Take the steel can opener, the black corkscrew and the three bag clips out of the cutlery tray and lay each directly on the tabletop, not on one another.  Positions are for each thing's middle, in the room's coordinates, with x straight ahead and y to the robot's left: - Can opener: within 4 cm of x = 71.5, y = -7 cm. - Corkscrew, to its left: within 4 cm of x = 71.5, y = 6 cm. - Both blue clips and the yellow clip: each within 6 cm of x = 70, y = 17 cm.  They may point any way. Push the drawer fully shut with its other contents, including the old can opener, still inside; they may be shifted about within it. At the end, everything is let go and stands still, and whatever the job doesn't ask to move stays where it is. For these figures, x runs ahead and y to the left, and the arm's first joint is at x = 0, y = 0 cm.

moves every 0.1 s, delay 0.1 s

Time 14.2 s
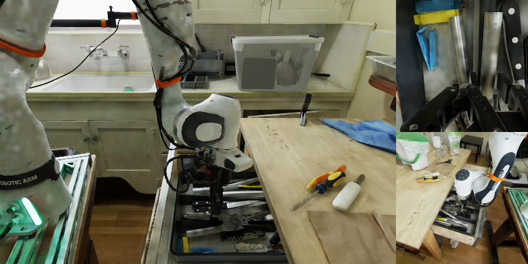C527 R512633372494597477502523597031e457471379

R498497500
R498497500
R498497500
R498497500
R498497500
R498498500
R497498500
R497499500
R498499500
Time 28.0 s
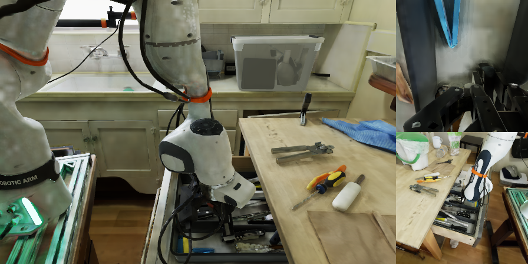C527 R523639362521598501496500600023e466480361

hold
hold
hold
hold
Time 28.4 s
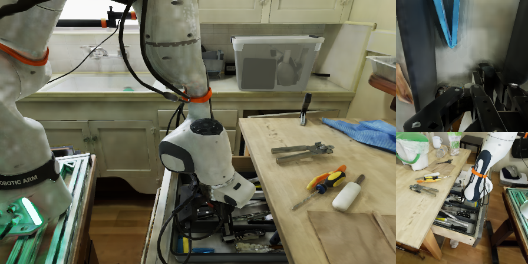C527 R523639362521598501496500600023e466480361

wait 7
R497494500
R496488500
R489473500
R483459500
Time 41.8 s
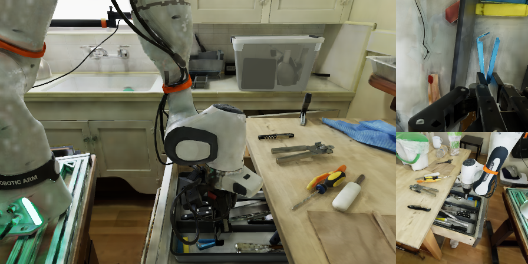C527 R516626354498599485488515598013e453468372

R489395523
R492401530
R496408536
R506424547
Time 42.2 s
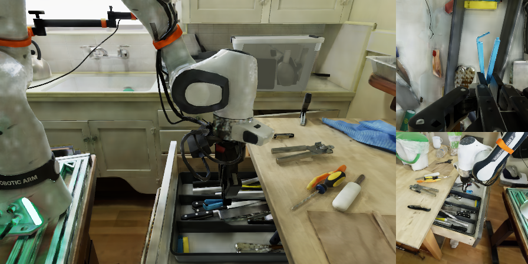C527 R519598363498599487487513598013e436455370

R517437554498502502490
R528458562497502502490
R535474566497502503490
R540488570497502503490
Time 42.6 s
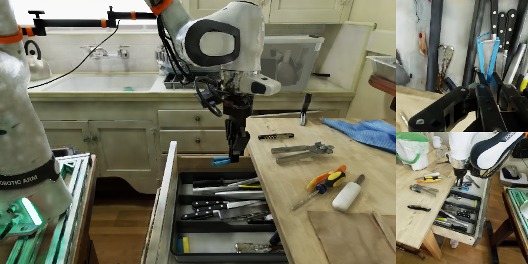C527 R526582382500599488486511598013e430453372

R545498571496503504490
R548504571496503504490
R550505571496503504490
R551505572496503503490
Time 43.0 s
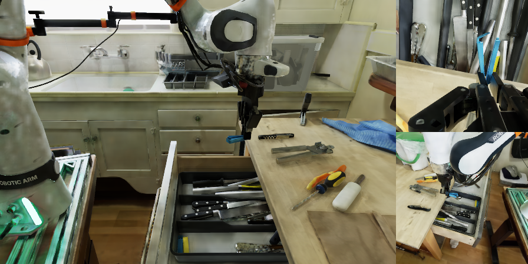C527 R539580405499599489485511598013e439459381

R552503572496504503490
R553502572496504502490
R553501573496504502490
R550510566496503502490
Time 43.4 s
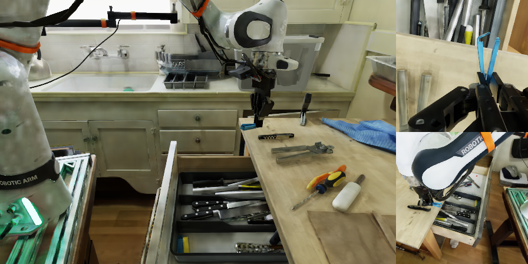C527 R553581427499599489486511598013e450471391

R546519560496503502490
R536528543496503502490
R528532529496503502490
R518527515496503501490
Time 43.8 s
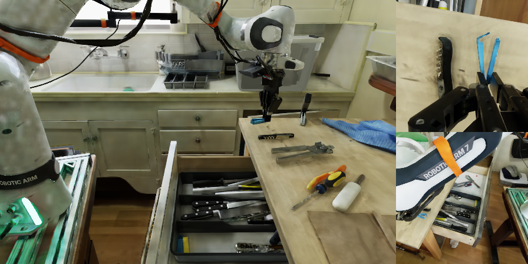C527 R563587442498599489485511598013e460486399

R512519508496504501490
R507509503496504501490
R504501501497504501490
R502500500497503501490
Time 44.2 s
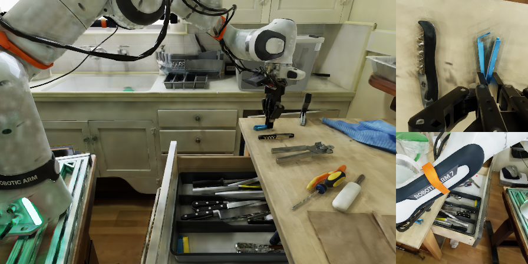C527 R566593445498599488485512598013e464495401

R499500499497503501490
R498500498497503501490
R498500498497503501490
R498500498497503501490
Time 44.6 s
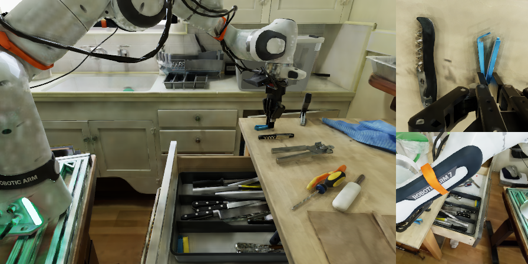C527 R567593445497599488486512598013e464496402

R498500498497503501490
R498500498497502500490
R499500498
R499500498
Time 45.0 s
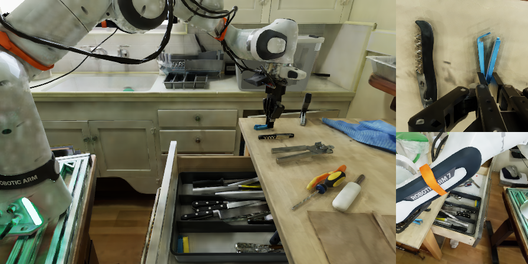C527 R566593445496599487488513599013e465497402

R500500497
R500500497
R500500497
R500500497
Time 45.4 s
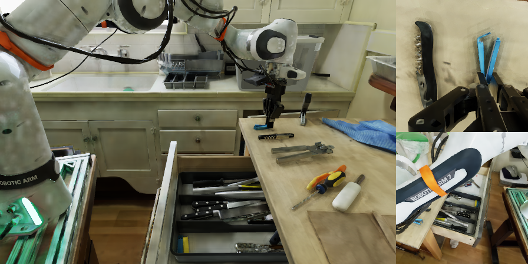C527 R566593445496599486488514598013e465497402

R500500497
R500500497
R500500498
R500500498
hold
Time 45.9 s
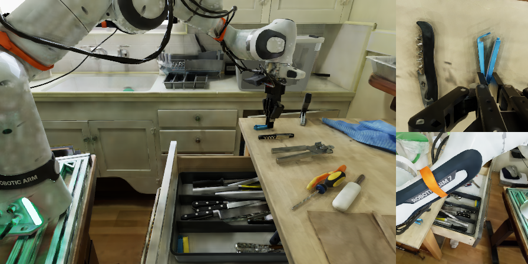C527 R566593445497599485488515598013e464497403

hold
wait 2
R500498500501500500540
R500497500501500500540
R500489501501500500540
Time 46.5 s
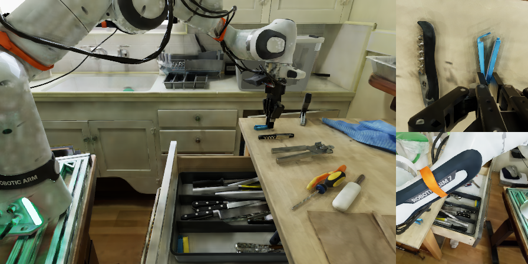C527 R566593444497599485488515598022e464497402

R500480503501500500540
R495472497501502500540
R490465490501503500540
R478468470502512499540
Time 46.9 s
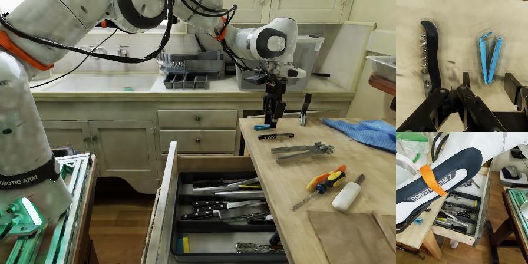C527 R567590443497599484489515598057e463494401

R465476452502519499531
R452484434504531497523
R442489424505540496514
R435491421507547495505
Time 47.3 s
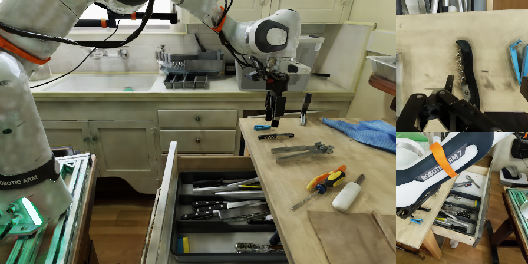C527 R561586425496598483515517597088e457481396

R429492423508551494500
R430492428509553493500
R431492433510554492500
R433491435510555492500
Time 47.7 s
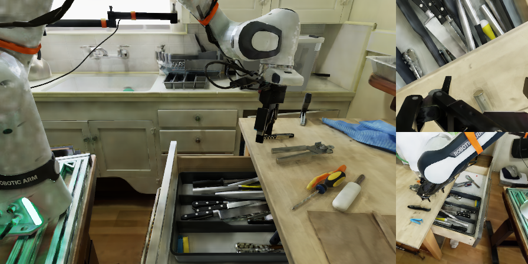C527 R546587399494599487563514577088e446465386

R435491435510555491500
R436492433509553491500
R437494433509551491500
R440505437508542492500
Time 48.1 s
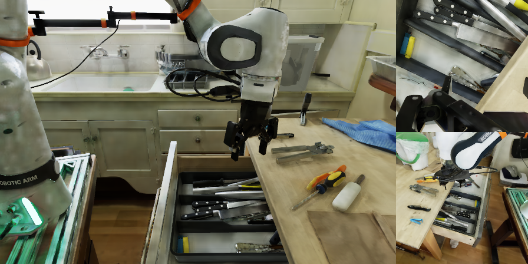C527 R530587374495600493594507533088e435456375

R443515440507534492500
R453536455505521493500
R463553469504511494500
R475568488503505496500
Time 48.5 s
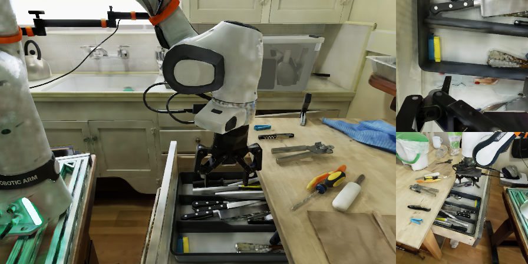C527 R514596356498600498600502506088e431453368

R486579497502502497500
R491576499
R492571498
R491555497
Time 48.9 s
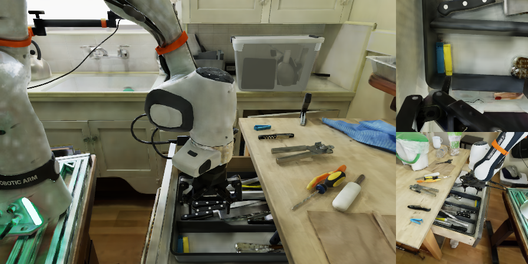C527 R506618356499600500600501504088e442459372

R491539497499500497500
R494525497500500496500
R496516498501500496500
R499508498501500496500
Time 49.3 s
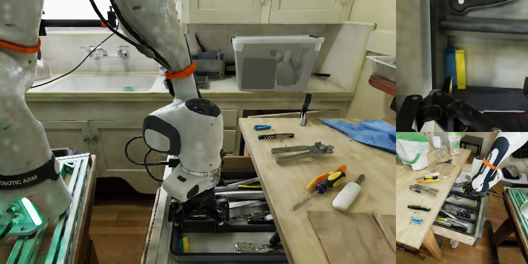C527 R501629355498600499600502505088e451465373

R502502498500500496500
R503499499500500497500
R503498499
R503498499
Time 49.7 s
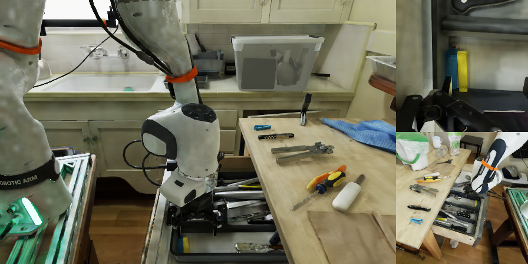C527 R501630355499600500600501505088e453466372

R503498499
R503498499
R502498499
R502499499
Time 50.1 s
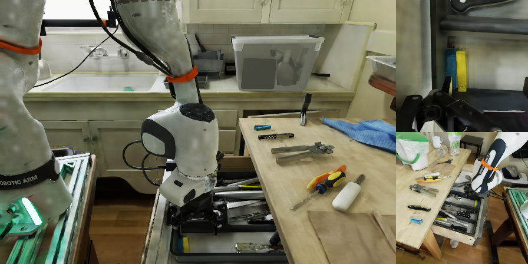C527 R501630355501600500600499505088e453466371

hold
hold
hold
R501503501
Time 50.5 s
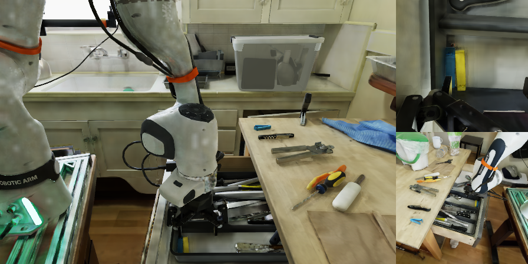C527 R501630355501600500600499505088e453467371

R501507502
R501513501
R501518501
R501522500
R501525499
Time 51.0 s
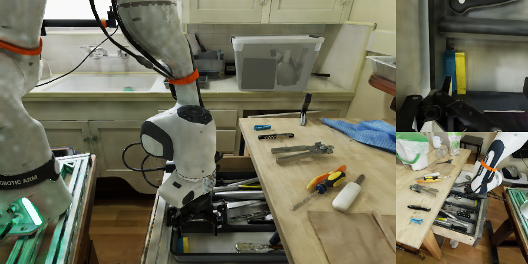C527 R501632356502600500600498505088e455468370

R501526499
R501525499
R501524499
R501522499
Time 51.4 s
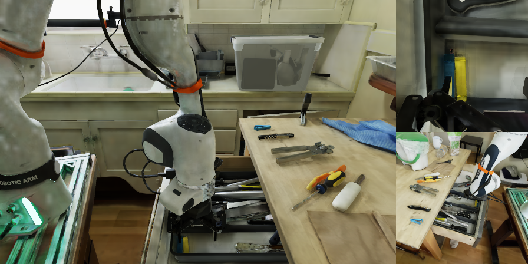C527 R501637355502600500600498505088e459472368

R502520500
R502518500
R502516500
R502514500
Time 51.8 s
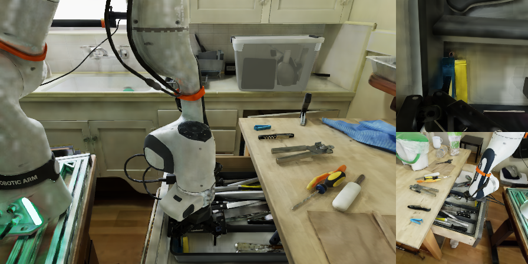C527 R501641355502600500600498505088e462475366

R502511500
R502510500
R502510500
R502510500
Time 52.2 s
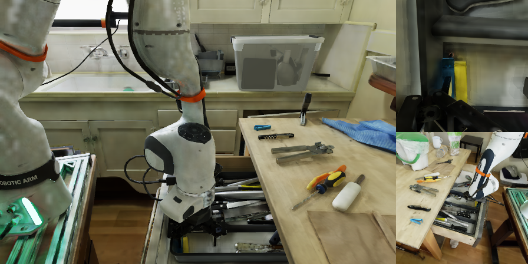C527 R501641355502600500600498505088e462475366

R503510500
R504510500
R505510500
R507510500
R509510500
R510510501
R513510501
R515511501
R516511501
R514511501
R513511502
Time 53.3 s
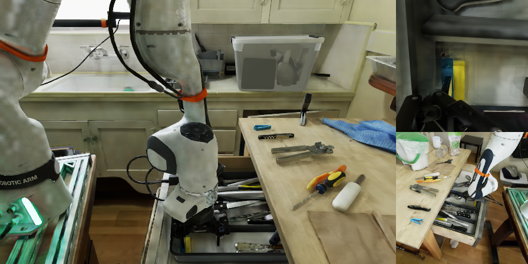C527 R504641355503600499600497505088e462476367

R513511502
R513512502
R513512502
R513512502
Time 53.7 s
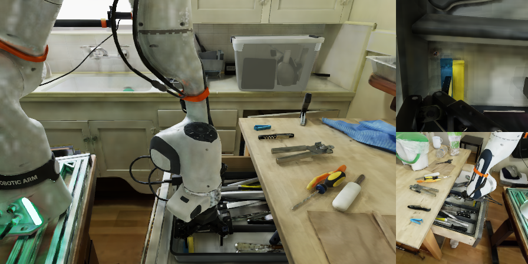C527 R506641355503600499600497506088e463476368

R513512503
R513512503
R513512503
R512512503
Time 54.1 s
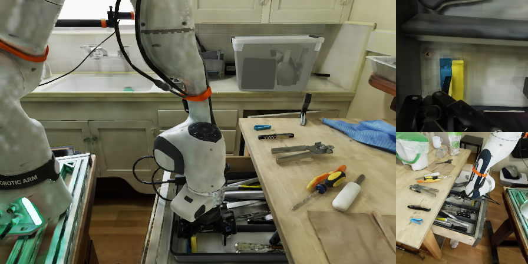C527 R508641356504600499600497505088e463476369

R512512503
R511512502
R511512502
R509505502
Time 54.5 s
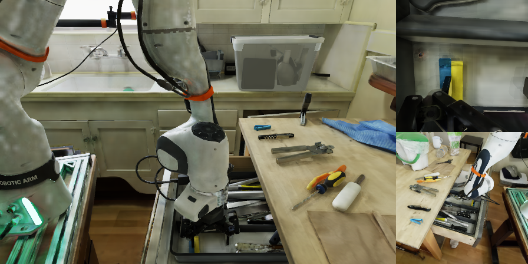C527 R510641356504600500600496505088e463477370

R508499502
R506494502
R504489502
R498486502501499503500
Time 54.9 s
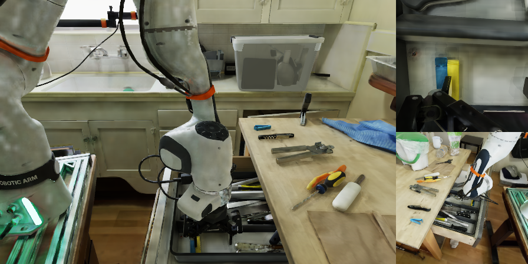C527 R512640356504600499600496505088e463476371

R495484502501499503500
R486486502501499503500
R477488501501499504500
R471493501501498504500
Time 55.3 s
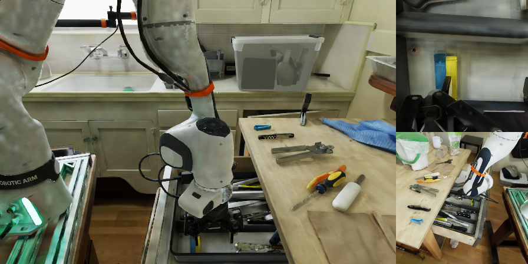C527 R511638355503600499600497505088e461475372

R470497500501498504500
R474500500501498503500
R480502499
R488502499
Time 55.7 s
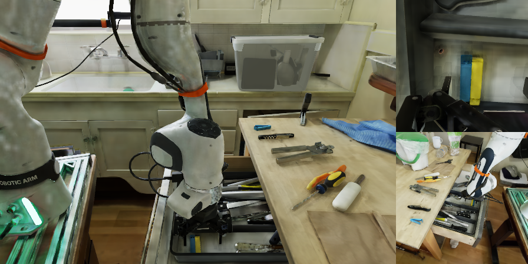C527 R503639355500600499600500506088e461474371

R494501500
R498500500
hold
hold
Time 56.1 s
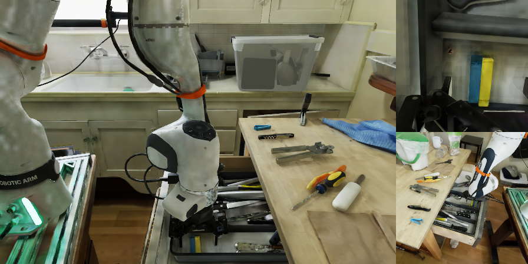C527 R501640355500600500600500507088e461474369

hold
R499499500500499500460
R499499500500499500460
R499499500500499500460
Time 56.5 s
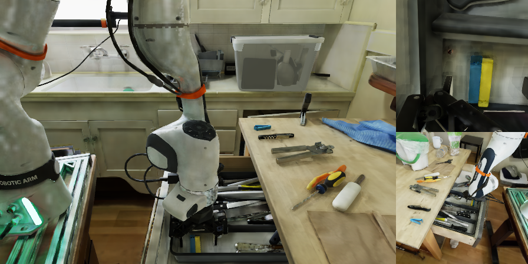C527 R501640355500600500600500507076e461474369

R499499500500499500460
R500499500500500500460
R500499500500500500460
R500499500500500500460
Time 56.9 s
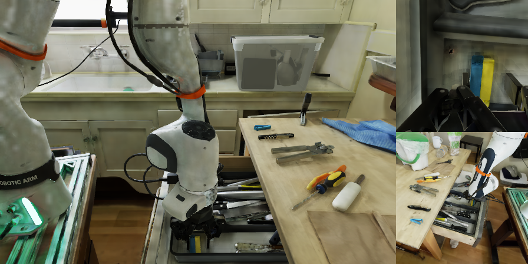C527 R501640355500600499600500507040e461474369

R500499500500500500461
R500499500500500500470
R500499500500500500475
R500499500500500500475
